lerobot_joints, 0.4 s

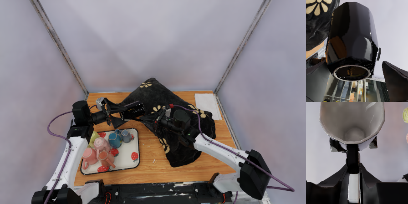R joints 42 83 56 23 -19 101, 279 66 320, 47 88 -5, -23 7 -97, 14. L joints 3 70 57 -6 64 -79, 302 156 327, 47 -87 -15, 17 -8 98, 83. Camera -66 33 891, 62 -3 -79, -4 -100 1
{"right_j1.pos": 42.4, "right_j2.pos": 82.5, "right_j3.pos": 56.4, "right_j4.pos": 23.2, "right_j5.pos": -19.1, "right_j6.pos": 101.4, "right_grip.pos": 16, "left_j1.pos": 3.5, "left_j2.pos": 69.8, "left_j3.pos": 57.4, "left_j4.pos": -6.4, "left_j5.pos": 64.0, "left_j6.pos": -78.8, "left_grip.pos": 98}

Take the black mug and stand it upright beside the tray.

{"right_j1.pos": 42.6, "right_j2.pos": 82.2, "right_j3.pos": 57.0, "right_j4.pos": 24.1, "right_j5.pos": -19.2, "right_j6.pos": 101.2, "right_grip.pos": 0, "left_j1.pos": 3.1, "left_j2.pos": 69.8, "left_j3.pos": 57.5, "left_j4.pos": -6.2, "left_j5.pos": 64.0, "left_j6.pos": -78.8, "left_grip.pos": 100}
